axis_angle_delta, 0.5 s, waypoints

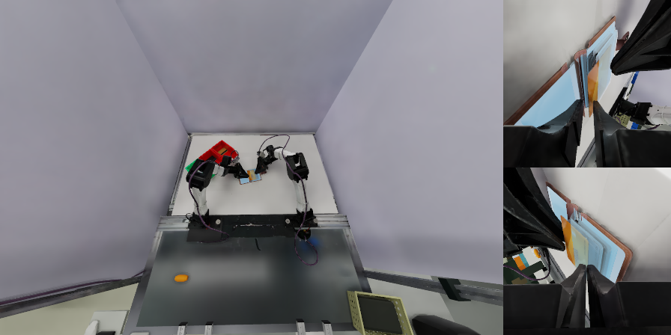R 354 -29 27, -19 79 -58, 14 -56 -82, 0. L 327 40 20, 15 -86 -49, 10 -48 87, 13. Camera -162 13 954, 51 -1 -86, -1 -100 0

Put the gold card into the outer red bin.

right position: -0.2 -1.1 -2.8; rotation: -1.00 -0.01 0.00 4.6
left position: 0.5 -0.4 0.0; rotation: 0.75 -0.66 0.00 1.5; gripper: 1.3
